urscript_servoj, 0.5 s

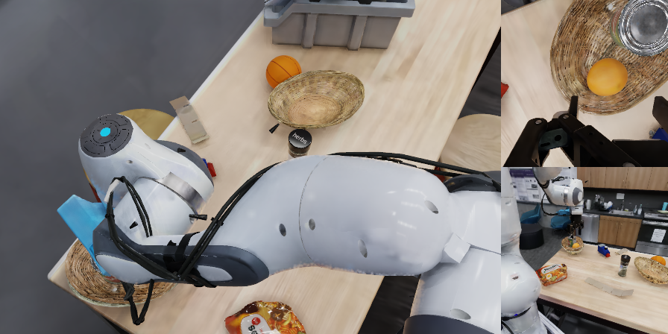R joints -12 2 29 -123 0 126 111, 526 160 140, 0 1 -100, 100 -7 0, 79. Camera 148 269 997, 36 -35 -87, -70 -72 0
servoj([-0.2143, 0.0297, 0.5076, -2.1390, -0.0074, 2.2047, 1.9354])
rq_move(27)

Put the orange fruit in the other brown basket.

servoj([-0.2027, 0.0536, 0.5073, -2.1207, -0.0375, 2.2061, 1.9724])
rq_move(29)
